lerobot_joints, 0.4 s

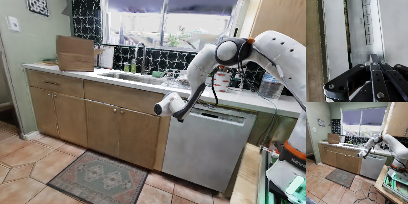R joints -7 55 3 -94 -88 103 59, 611 -289 -151, -3 -97 -25, 1 25 -97, 0. Camera 179 633 247, 60 -73 -34, -75 -66 10
{"j1.pos": -7.1, "j2.pos": 55.0, "j3.pos": 2.9, "j4.pos": -93.7, "j5.pos": -88.1, "j6.pos": 102.9, "j7.pos": 58.7, "grip.pos": 0}

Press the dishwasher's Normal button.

{"j1.pos": -6.9, "j2.pos": 46.6, "j3.pos": 2.6, "j4.pos": -106.9, "j5.pos": -88.1, "j6.pos": 103.4, "j7.pos": 63.4, "grip.pos": 0}
